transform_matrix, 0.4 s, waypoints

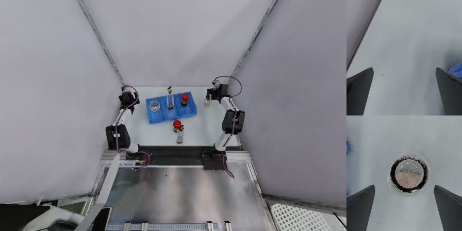R 508 -328 162, 78 17 -60, 21 -98 0, 84. L 427 396 193, 83 31 -46, 35 -94 -1, 87. Camera -196 20 977, 52 1 -86, 1 -100 0
right matrix: 0.586 0.210 0.783 0.508 0.125 -0.978 0.170 -0.328 0.801 -0.002 -0.599 0.162; gripper: 0.084
left matrix: 0.435 0.351 0.829 0.427 0.155 -0.936 0.315 0.396 0.887 -0.008 -0.462 0.193; gripper: 0.087

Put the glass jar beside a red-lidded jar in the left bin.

right matrix: 0.585 0.212 0.783 0.518 0.121 -0.977 0.175 -0.332 0.802 -0.008 -0.597 0.155; gripper: 0.085
left matrix: 0.435 0.351 0.829 0.428 0.155 -0.936 0.315 0.396 0.887 -0.008 -0.461 0.193; gripper: 0.088
